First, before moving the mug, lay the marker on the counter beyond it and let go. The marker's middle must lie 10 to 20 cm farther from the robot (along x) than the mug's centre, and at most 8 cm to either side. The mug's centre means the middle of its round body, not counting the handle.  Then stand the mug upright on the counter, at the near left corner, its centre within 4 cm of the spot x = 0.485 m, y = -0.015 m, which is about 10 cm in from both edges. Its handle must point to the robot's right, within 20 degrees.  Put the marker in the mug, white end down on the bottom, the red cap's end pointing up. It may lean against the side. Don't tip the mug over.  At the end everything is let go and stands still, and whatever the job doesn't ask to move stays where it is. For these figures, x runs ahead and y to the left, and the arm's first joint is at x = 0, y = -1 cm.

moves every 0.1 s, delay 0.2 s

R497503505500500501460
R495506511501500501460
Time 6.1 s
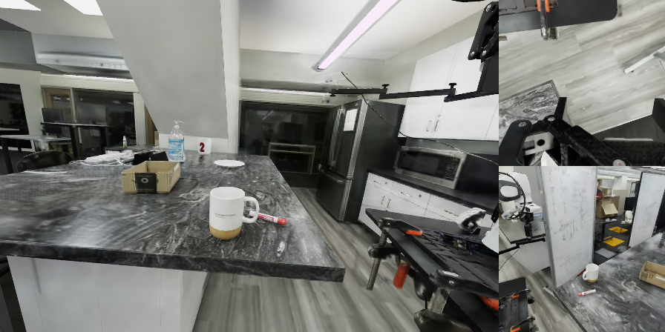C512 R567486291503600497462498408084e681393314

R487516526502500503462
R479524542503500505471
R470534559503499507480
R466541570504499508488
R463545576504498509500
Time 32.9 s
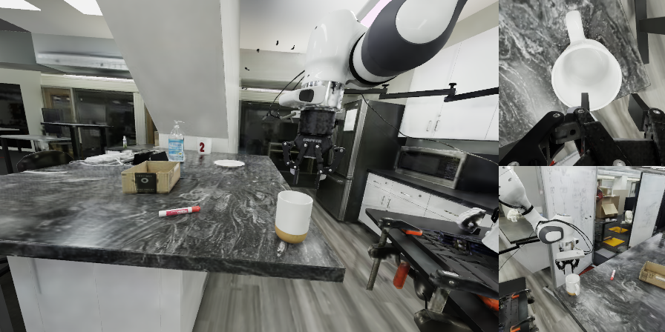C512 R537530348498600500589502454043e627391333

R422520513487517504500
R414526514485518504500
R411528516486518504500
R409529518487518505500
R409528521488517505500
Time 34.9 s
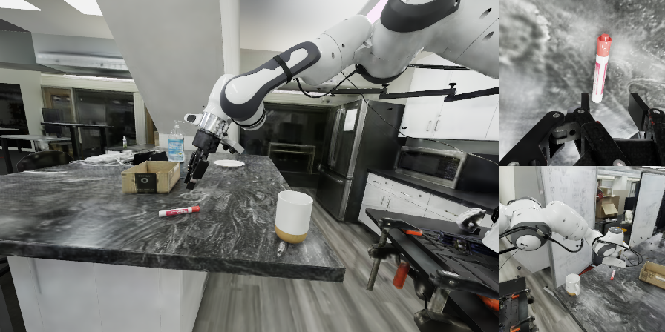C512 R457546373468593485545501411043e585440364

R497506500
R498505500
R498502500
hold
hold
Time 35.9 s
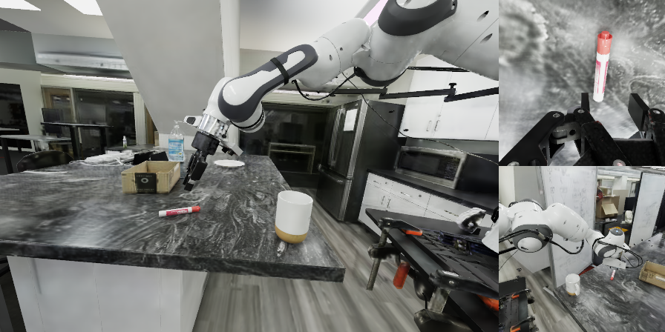C512 R456547373467593483544499410043e584442364

hold
R504506501
R508512501
R511529502
R514544501
R511548500
R507546499
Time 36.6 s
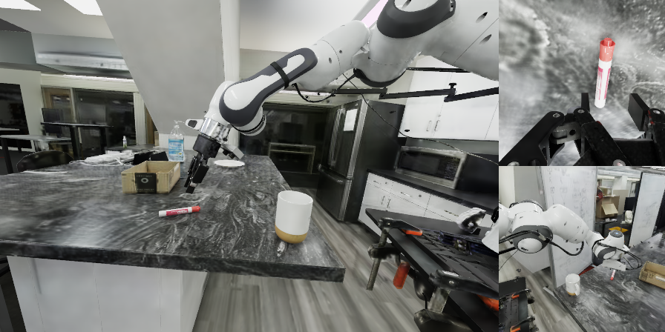C512 R457551374467593484544500410043e584444364

R503535498
R499524499
R497512500
R495504501
R496500501
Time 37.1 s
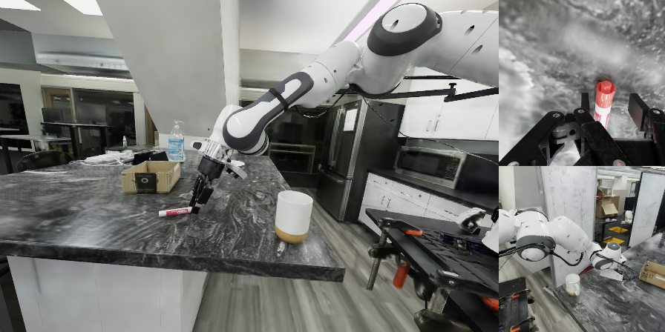C512 R460566373467593483544499410043e583450366

R496499501
R497500501
R498500501
R498501500501500500460
R499502500501500500460
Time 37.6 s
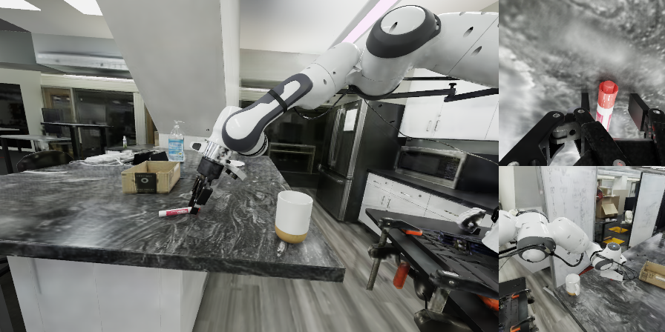C512 R459567374467593483544499410043e582451365

R500502500501500500460
R500501501501500500469
R500500501500500500478
R500500501500501500483
R500500501500501500483
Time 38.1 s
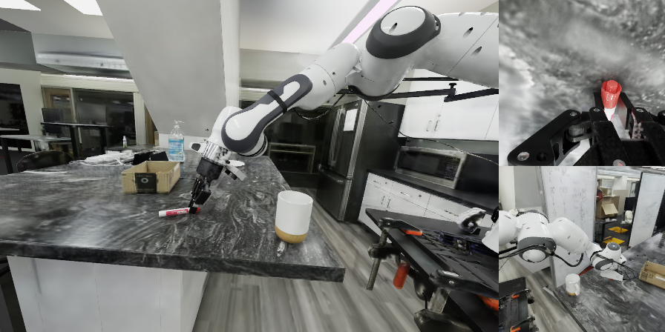C512 R459567373467593483544500410018e582452365

R501500500500501500483
hold
R501494500500501498490
R501487500501501497490
R502469500503501493490
R504451499505501488490
R513430497508501482490
R520414496510501477490
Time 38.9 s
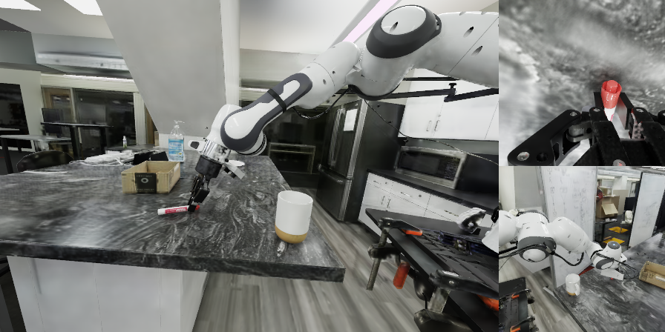C512 R458564374468593485543501410018e582450364

R534410494511502474490
R546413492512503472490
R561426490513503471490
R571438488513503471490
R580451486512503471490
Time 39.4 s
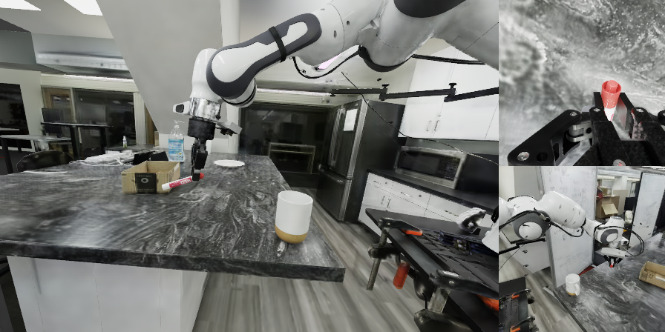C512 R464536372493600497543500410018e582436354

R587460483512503472490
R594465482511502472490
R598467480511502472490
R601466480511502472490
R601465480511502472490
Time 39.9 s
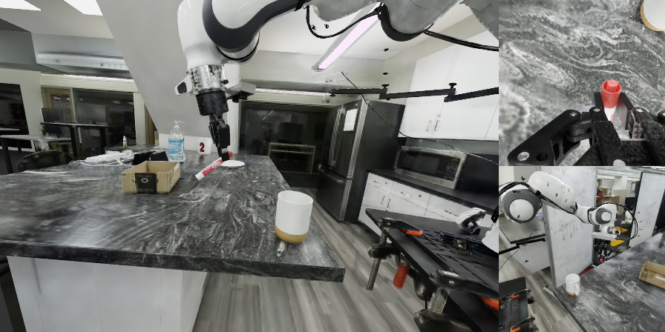C512 R488520366527596512540500408018e585423344

R601464479511502472490
R600464479511502473490
R593468481510502475490
R586473483509502477490
R569490487507501482490
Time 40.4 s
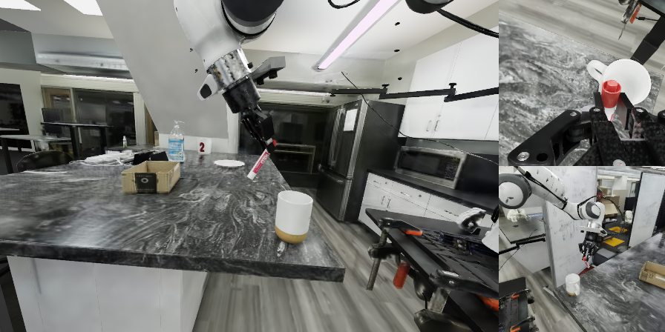C512 R516512360554581522538500407018e590414337

R556505491505501486490
R540512495503501491490
R529512497501501494490
R519506498500500496490
R512502498
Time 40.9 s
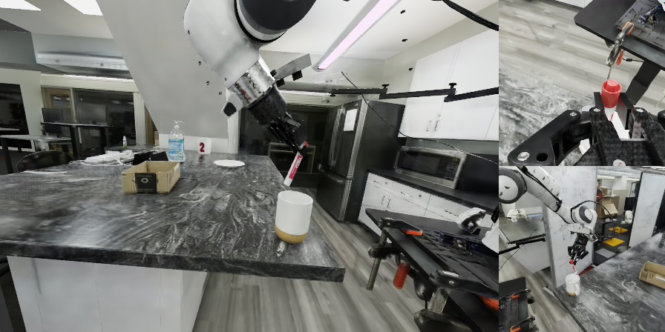C512 R537511355570566528536501407018e593410334

R509499498
R508498497
R508498497
R508498497
R507498498
R505497498
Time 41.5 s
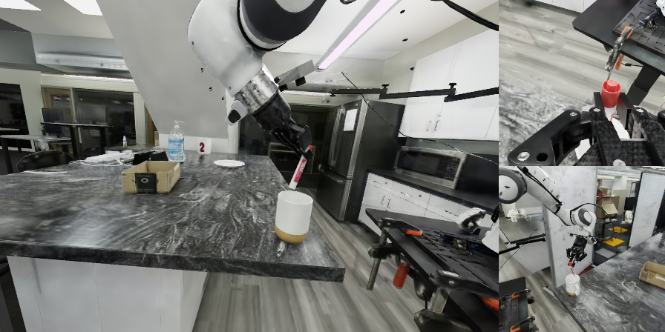C512 R539513355572564528536500407018e593410334

R503496498
R502496499
R501497499
hold
hold
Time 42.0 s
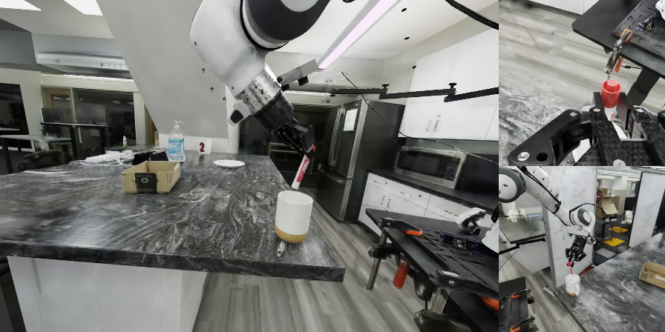C512 R540512355572563529537500407018e594410334

R500502498
R500502499
R499502499
hold
hold
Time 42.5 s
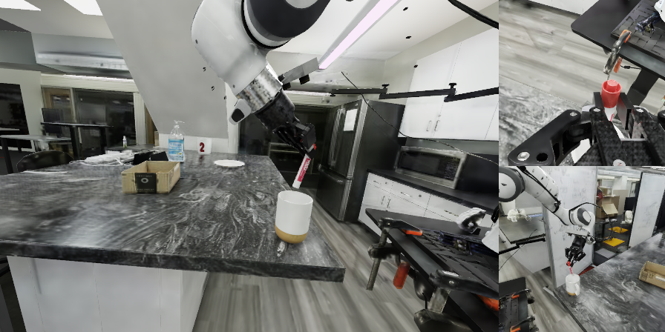C512 R541512355572564528536500407018e595409334

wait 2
R499506501
R499511500
R499524500
R498536500
R498545501
R498550501
R497550501
